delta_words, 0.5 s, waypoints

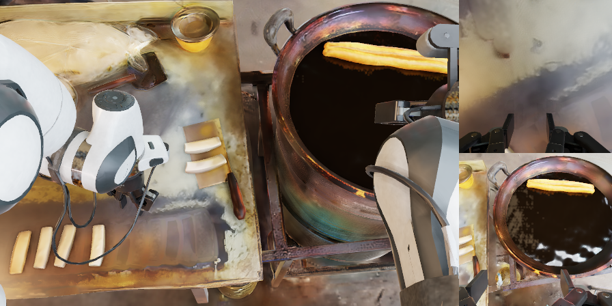R 279 525 337, 3 87 49, 100 0 -6, 90. L -233 934 349, -9 98 -20, 92 1 -39, 44. Camera 970, 0 88 47, 100 0 0

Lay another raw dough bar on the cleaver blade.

L left 75 down 2 near 91 tipaway 1 ccw 26 tipright 1 close 1
